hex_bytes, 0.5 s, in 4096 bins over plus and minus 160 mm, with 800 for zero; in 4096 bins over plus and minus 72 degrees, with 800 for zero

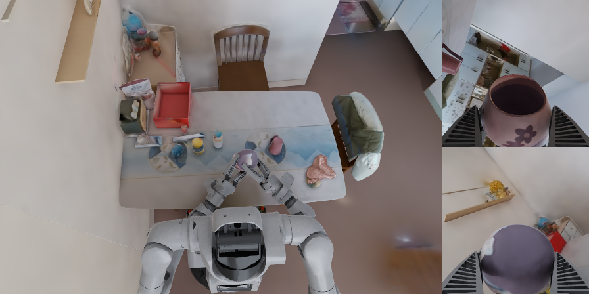R 129 1075 488, -69 -15 70, 50 61 62, 108. L 98 1084 489, 63 -26 73, -49 -87 10, 108. Camera 1322, -1 88 47, 100 1 0

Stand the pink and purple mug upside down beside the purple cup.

7FB80B7FC7FC7FD7FF7078047F4806800800800000
